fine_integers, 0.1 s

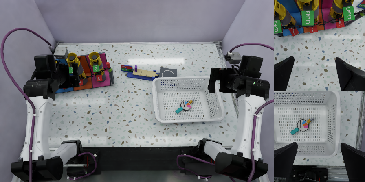R 248 -351 266, 64 1 -77, 1 -100 -1, 85. L 284 319 272, 73 0 -68, 0 -100 1, 84. Camera -165 19 967, 49 -1 -87, -1 -100 0
24750,-35104,26586,-29445,-143,-10686,8452,28388,31908,27165,28751,77,12562,8379

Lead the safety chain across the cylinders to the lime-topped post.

24751,-35102,26588,-29437,-156,-10704,8558,26298,33398,26277,29035,-534,11471,8533
